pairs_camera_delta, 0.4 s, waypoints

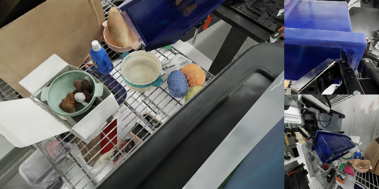R 239 -351 471, -22 4 98, 70 -69 18, 15. Camera 546, -1 -45 -89

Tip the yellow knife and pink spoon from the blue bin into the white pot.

position x=-47 y=-1 z=-17 rotation rx=+22.2 ry=-4.2 rz=+0.9 grip=-15
